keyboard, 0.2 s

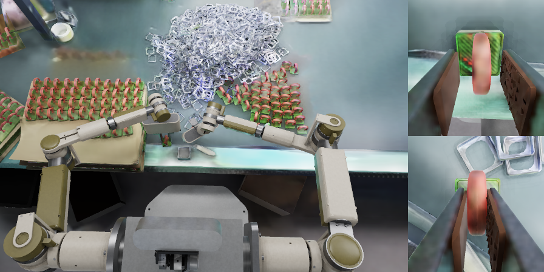R -38 1238 442, -17 94 29, 85 -1 52, 11. L -172 1266 419, 2 98 -17, 100 0 7, 30. Camera 1313, 0 95 32, 100 0 0

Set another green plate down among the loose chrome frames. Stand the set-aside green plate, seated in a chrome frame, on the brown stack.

R> x11 L> f1 s1 x30
